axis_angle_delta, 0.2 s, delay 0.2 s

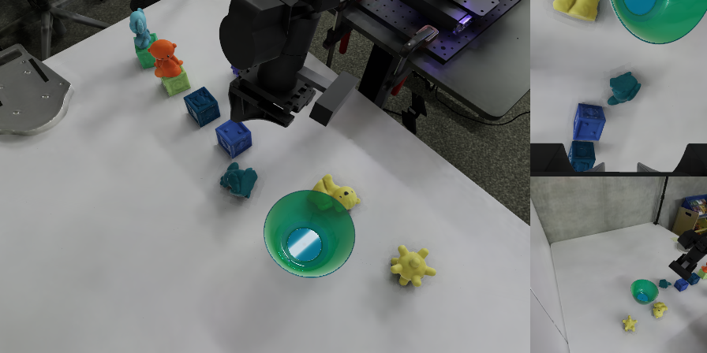R 560 -28 183, 28 -2 -96, 92 27 27, 35. Camera 756 258 627, -29 -34 -89, -75 66 -1

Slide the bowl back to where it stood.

position: -0.8 5.8 0.8; rotation: 0.31 0.12 0.94 5.3; gripper: 3.4
